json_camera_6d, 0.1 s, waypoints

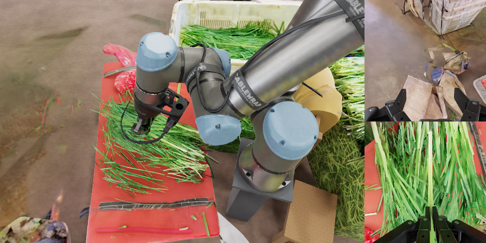R -106 24 752, -18 54 82, -42 71 -56, 7. L -324 427 31, -47 37 80, 29 -79 54, 87. Camera 1120, 1 -56 -83
{"right": {"position": [-0.106, 0.024, 0.752], "rotation": [0.890, 0.444, -0.104, -0.421, 0.711, -0.563], "gripper": 0.007}, "left": {"position": [-0.324, 0.427, 0.031], "rotation": [-0.832, -0.487, -0.266, 0.290, -0.790, 0.540], "gripper": 0.087}}

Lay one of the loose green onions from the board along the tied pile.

{"right": {"position": [-0.106, 0.036, 0.770], "rotation": [0.890, 0.443, -0.105, -0.420, 0.711, -0.564], "gripper": 0.007}, "left": {"position": [-0.324, 0.427, 0.031], "rotation": [-0.832, -0.487, -0.266, 0.290, -0.790, 0.540], "gripper": 0.087}}
